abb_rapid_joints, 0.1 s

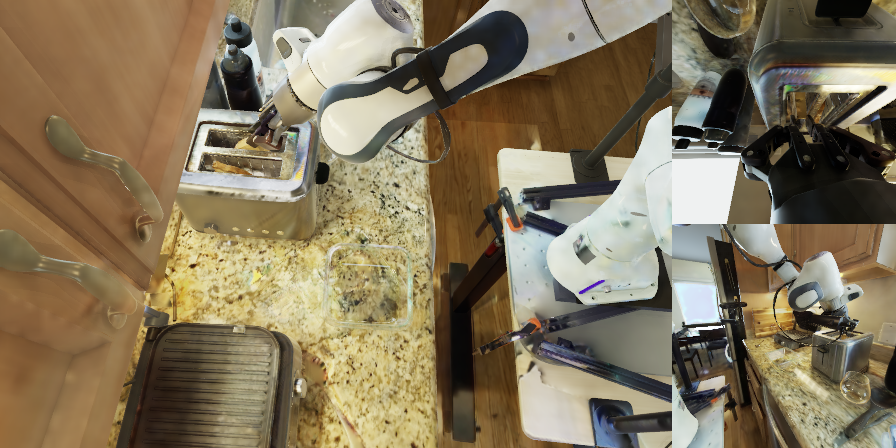R joints -8 9 4 -127 35 175 -38, 683 -86 207, 64 0 -77, 0 100 0, 23. Camera 494 400 828, 4 -46 -89, -100 -9 0
MoveAbsJ [-8.4,8.8,4.4,-126.6,35.1,175.4,-38.2], vmax, fine, tool0;
g_MoveTo 23.1;

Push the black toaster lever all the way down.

MoveAbsJ [-8.4,8.6,4.4,-126.8,35.1,175.8,-38.2], vmax, fine, tool0;
g_MoveTo 23.3;
